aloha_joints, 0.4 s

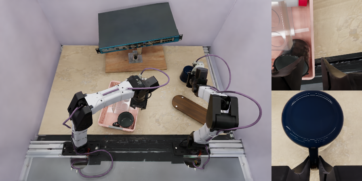R joints -7 92 45 9 -2 0, 407 -343 65, 77 -6 -63, -9 -100 -2, 12. L joints -59 107 96 -69 -11 -47, 197 -9 137, 24 -4 -97, -19 -98 0, 32. Camera -160 17 970, 48 -1 -88, 0 -100 1
[-1.032, 1.873, 1.682, -1.202, -0.200, -0.824, 0.37, -0.114, 1.604, 0.781, 0.156, -0.032, 0.006, 0.14]

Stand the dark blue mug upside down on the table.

[-1.032, 1.873, 1.682, -1.202, -0.200, -0.824, 0.37, -0.115, 1.602, 0.782, 0.201, -0.009, 0.006, 0.00]
